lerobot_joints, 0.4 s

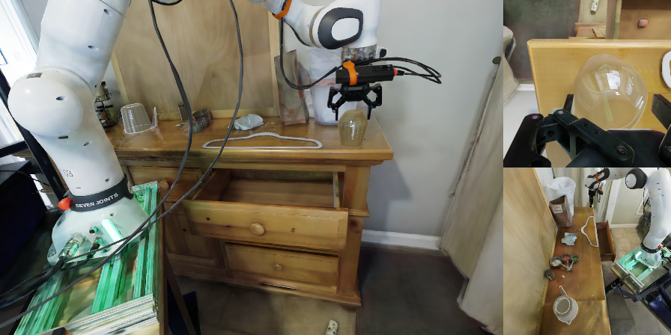R joints 9 36 -9 -87 13 127 -62, 726 40 85, 6 10 -99, -83 55 1, 88. Camera 208 -583 347, 24 85 -46, 94 -32 -11
{"j1.pos": 9.0, "j2.pos": 36.4, "j3.pos": -9.2, "j4.pos": -86.7, "j5.pos": 13.1, "j6.pos": 126.6, "j7.pos": -61.5, "grip.pos": 100}

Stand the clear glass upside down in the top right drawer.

{"j1.pos": 8.7, "j2.pos": 37.2, "j3.pos": -9.0, "j4.pos": -85.3, "j5.pos": 13.3, "j6.pos": 126.2, "j7.pos": -62.1, "grip.pos": 100}
